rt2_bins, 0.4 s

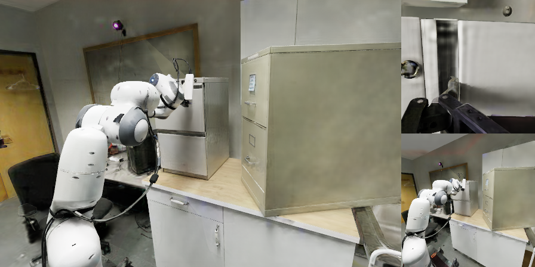R 817 157 572, 96 7 -29, -28 -4 -96, 88. Camera -173 -551 640, 81 54 -24, 54 -84 -5

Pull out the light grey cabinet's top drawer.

0 98 124 123 128 129 128 0
